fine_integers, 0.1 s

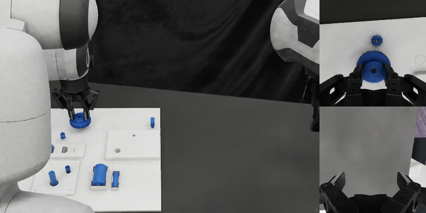R 335 -253 315, 2 -2 -100, -100 1 -2, 85. L 551 323 60, -1 0 -100, 5 -100 0, 31. Camera -340 -7 908, 74 8 -67, 10 -99 0
33520,-25326,31508,-22121,22237,-453,8496,55138,32296,5955,-31393,-779,186,3099

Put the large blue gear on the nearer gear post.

33518,-25325,31508,-22122,22236,-453,8494,55826,32530,5838,-31416,-629,57,1
